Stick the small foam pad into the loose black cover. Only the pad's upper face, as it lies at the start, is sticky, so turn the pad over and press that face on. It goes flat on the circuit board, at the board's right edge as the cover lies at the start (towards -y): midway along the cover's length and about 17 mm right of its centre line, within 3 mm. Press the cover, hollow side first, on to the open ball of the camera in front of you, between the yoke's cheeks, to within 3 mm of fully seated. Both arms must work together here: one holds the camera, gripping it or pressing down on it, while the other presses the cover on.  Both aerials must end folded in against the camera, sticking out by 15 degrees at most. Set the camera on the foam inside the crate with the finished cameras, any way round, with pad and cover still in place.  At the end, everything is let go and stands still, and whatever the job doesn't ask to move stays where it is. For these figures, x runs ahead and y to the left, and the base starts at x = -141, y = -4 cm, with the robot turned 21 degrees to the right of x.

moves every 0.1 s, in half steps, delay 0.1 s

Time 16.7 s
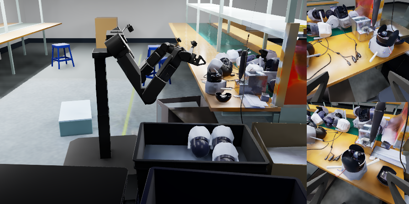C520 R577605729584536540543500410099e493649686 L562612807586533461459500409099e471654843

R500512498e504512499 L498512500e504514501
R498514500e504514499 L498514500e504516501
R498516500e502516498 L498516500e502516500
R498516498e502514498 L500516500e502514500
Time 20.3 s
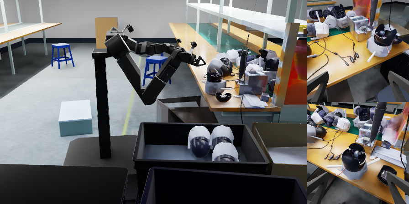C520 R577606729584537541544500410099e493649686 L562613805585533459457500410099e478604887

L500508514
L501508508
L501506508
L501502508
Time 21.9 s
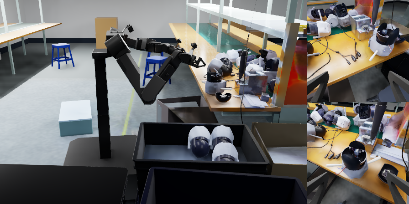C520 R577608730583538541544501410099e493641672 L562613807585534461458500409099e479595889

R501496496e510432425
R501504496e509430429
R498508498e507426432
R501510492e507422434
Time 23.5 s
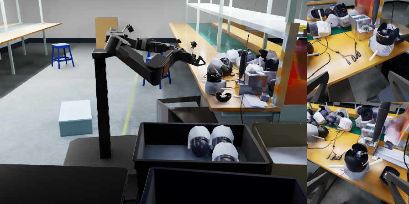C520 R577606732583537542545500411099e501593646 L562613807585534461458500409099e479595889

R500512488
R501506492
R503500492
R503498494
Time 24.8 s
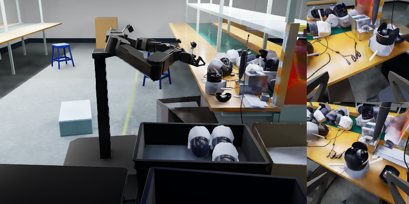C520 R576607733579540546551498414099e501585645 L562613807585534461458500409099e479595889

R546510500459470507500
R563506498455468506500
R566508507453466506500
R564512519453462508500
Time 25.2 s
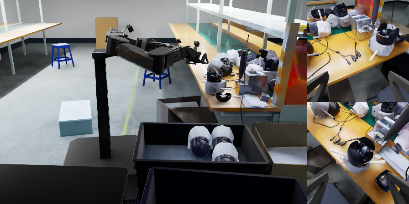C520 R581609735562560550574477437099e506577649 L562613807585534461458500409099e479595889

R564510521455462508500
R569510513453464506500
R569510513453464508500
R566512517453466508500
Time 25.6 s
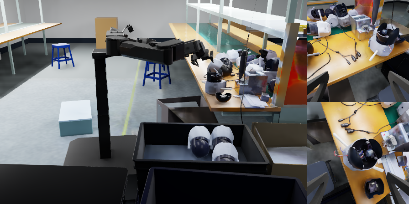C520 R588612740540580544591467476099e517568663 L562613807585534461458500409099e479595889

R569512515455468506500
R557518514467478504500
R551524509477490503500
R530528504488496502500
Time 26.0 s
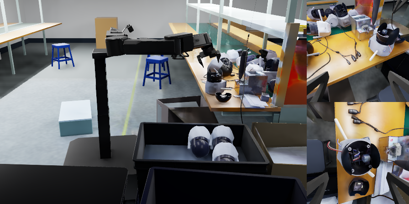C520 R596615743529591530595468504099e526561680 L562613807585534461458500409099e479595889

R524522503494504499500
R510516503
R505514505
R503512506
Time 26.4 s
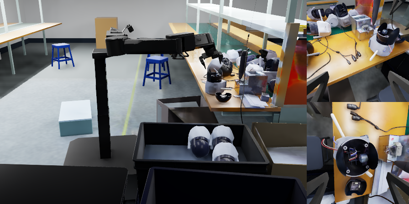C520 R599615743530591529595468503099e527561684 L562613807585534461458500409099e479595889

R503512506
R503512506
R503510506
R501506508
R499508504
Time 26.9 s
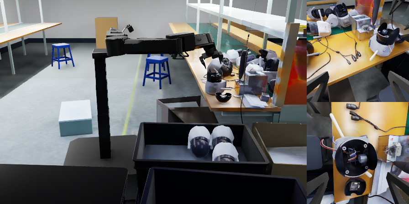C520 R600616743531591528594467503099e528561685 L562613807585534461458500409099e479595889

R500506500
R500506498
R500506500
R500506500
R498506502
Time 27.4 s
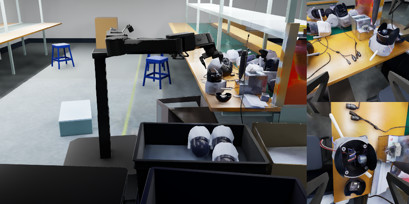C520 R600616744531591528594467503099e528561685 L562613807585534461458500409099e479595889

R498504502
R500504502
hold
hold
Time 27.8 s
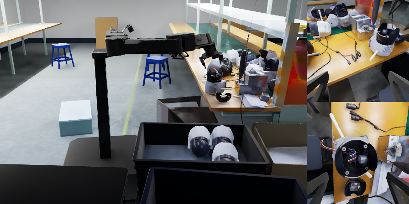C520 R600616744530591528594467504099e528561685 L562613807585534461458500409099e479595889

hold
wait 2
R502510498
R504518501
R506530503
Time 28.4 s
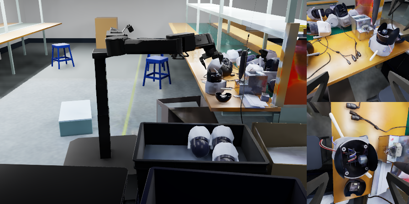C520 R600617743531591528594467504099e528562686 L562613807585534461458500409099e479595889

R507534505
R505528505
R505522505
R506516503
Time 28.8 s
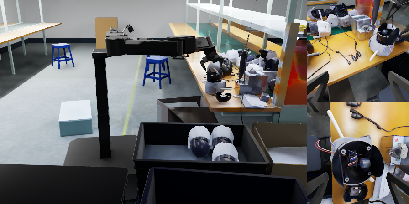C520 R601622744530591528594467504099e529564687 L562613807585534461458500409099e479595889

R505516505
R505518505
R504514503
R504512503
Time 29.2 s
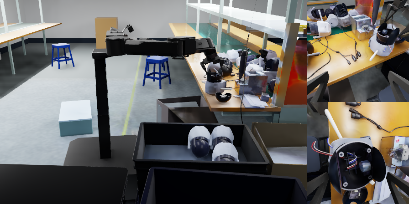C520 R602625745530591528594467504099e530566689 L562613807585534461458500409099e479595889

R506512503
R504510503
R500508500
R500506498
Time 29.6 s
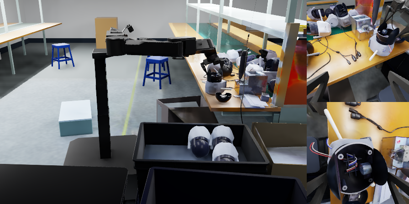C520 R603626746530591528594467504099e530566690 L562613807585534461458500409099e479595889

R500506498
R500506498
R500506498
R500506498
R500506498
R500506498
R500506498
R500506498
R498506498
R498504498
R498504500
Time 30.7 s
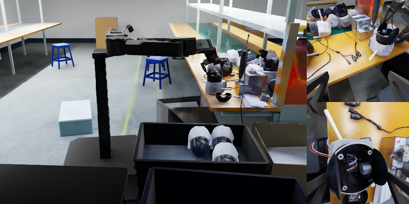C520 R603626746531591528594467503099e530566690 L562613807585534461458500409099e479595889

R498504500
R498504500500500500485
R498504500500500500485
R498504500500500500486
R500504498500500500486
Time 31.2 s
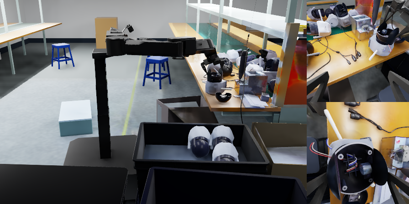C520 R603626746531591528594467503099e530566690 L562613807585534461458500409099e479595889

R500504498500500500487
R500504498
R498504498
hold
R498504502
R498504502
R498504502
R498504502
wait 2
R498504502
R498504502
R498504502
hold
R498496502
R500490500
R499478508500504502490
R498466512500510500490
R498466528502520498490
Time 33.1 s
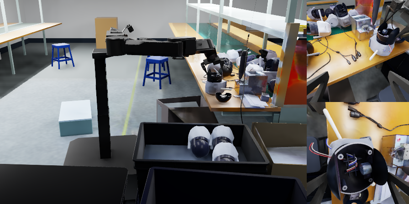C520 R603626745531592525595468501099e530566690 L562613807585534461458500409099e479595889

R496464548504528497490
R492466561506530497490
R487468569506528497490
R486466577506528497490
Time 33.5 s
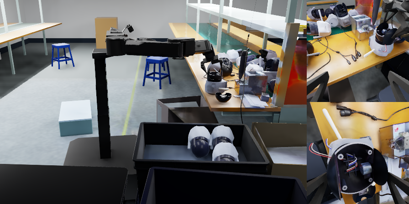C520 R603626749537592512591467475099e531568691 L562613807585534461458500409099e479595889

R485466583508528497490
R485466583508526497490
R488466575508524497490
R492464557508514497490
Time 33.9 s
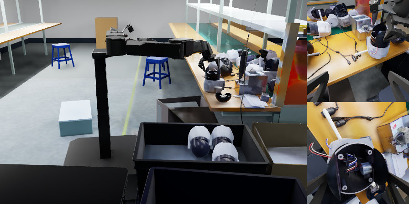C520 R601626759539592505583466456099e532569696 L562613807585534461458500409099e479595889

R496470546508510497490
R497476536508514497490
R497476534506508499490e501480522
R496480532506498499490e500478518
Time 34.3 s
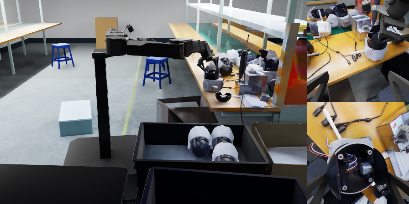C520 R600626764540592502577468445099e533570701 L562613807585534461458500409099e479595889

R499488522
R502492514
R502492514
R500496512
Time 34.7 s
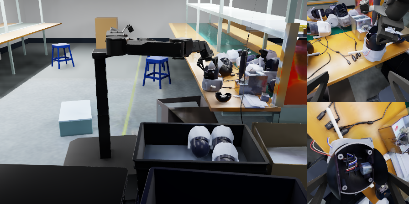C520 R600626765540591503577467446099e533569702 L562613807585534461458500409099e479595889

R500500512
R498500512
R498500512
R498500512e501492510
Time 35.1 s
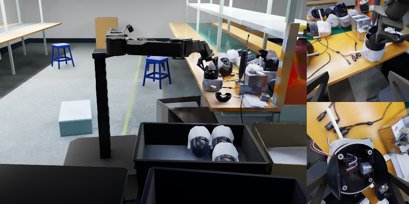C520 R600626766541591503577467446098e533569702 L562613807585534461458500409099e479595889

R498500512e501490510
R497498510
R497498510
R497498510
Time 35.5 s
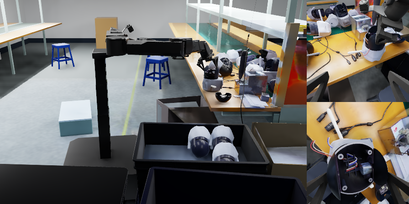C520 R600626766541591504577467446098e533568703 L562613807585534461458500409099e479595889

R497498510
R497498510
R497498510
R497498510
R497498510
R497498510
R497498510
R497498510500500502514
R497498510
R496498512
R496498512
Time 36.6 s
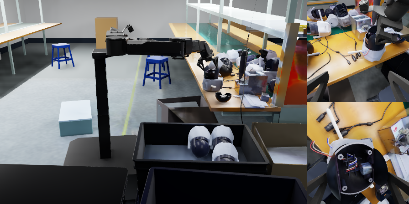C520 R601627766542591503577467445099e533568703 L562613807585534461458500409099e479595889

R496496512
R496496512
R499492510
R497492508
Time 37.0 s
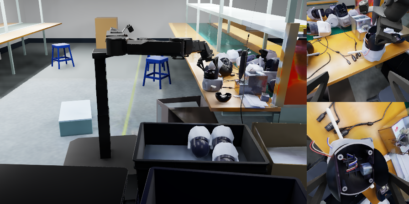C520 R600627766541591503577467445100e533568703 L562613807585534461458500409099e479595889

R491478505502500498500 L502504500
R486464498504502497500 L502504498
R478450483511506493500 L512516498500500500494
R474442464517512490500 L521528493498502498494
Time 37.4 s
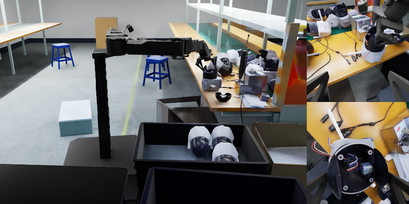C520 R597626768541591503577468444100e533568702 L562613807586534461458500409098e480596888

R475452428526524483481 L534550490498500500482
R477460412533530478481e466502376 L545568484500500502486
R470488397535530477475e456524367 L547584478500502502479
R469508387535534477486 L551582483498500502487
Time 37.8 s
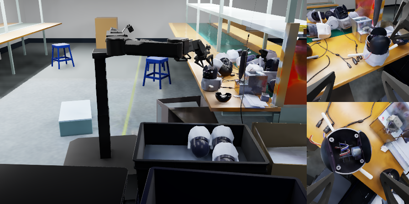C520 R594619756552585511561472426076e529569685 L568618806586530460457500409075e482599886

R470534397533532482476 L552584489498498502479
R478538410531528482484 L552582487500500502487
R498538443529524482475 L551584485500500502479
R510548459524524483485 L552582487500498500486
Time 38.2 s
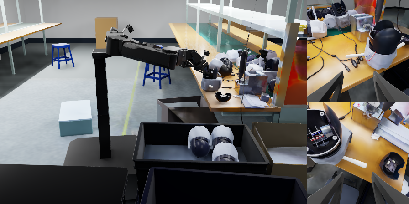C520 R589629737567573516538486408040e521582667 L579631803587526458456500410043e488605879

R523564479520522487476 L551586485500500502478
R529574492518520488485 L549586484500500502487
R535566495515520490477 L550584487500498502482
R533560498515518492486 L548584486500498502489
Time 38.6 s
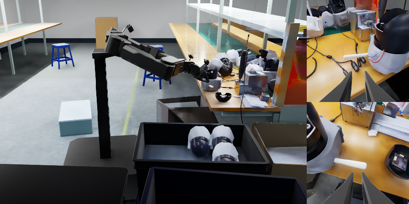C520 R592642736574565517527494404009e519594666 L588641800587524457456500410018e493610872

R530536490511516493500 L551578481500498502485
R524522483508514497500 L553572481502498502492
R520498485505508495500 L551558479
R516488486503506496500 L549546478
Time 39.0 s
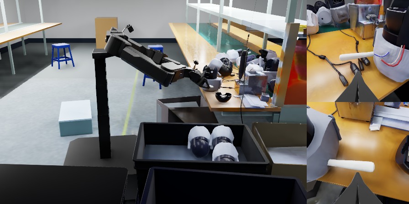C520 R595652737576563516521500402000e519603670 L598651796587523456456499410000e499614862

R514486486 L537530483
R514486488 L526516487
R514484488503504496500 L515504492
R514484488 L509502493
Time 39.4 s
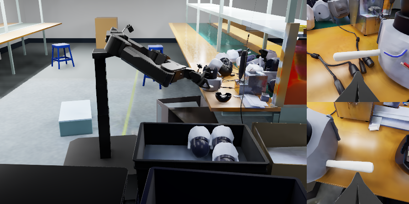C520 R595651737577562516520500402000e519603670 L604657795587525458457499410000e503615855

R512490489 L502502488
R508494489 L502502486
R505496491 L500502486
R503496494 L502502486
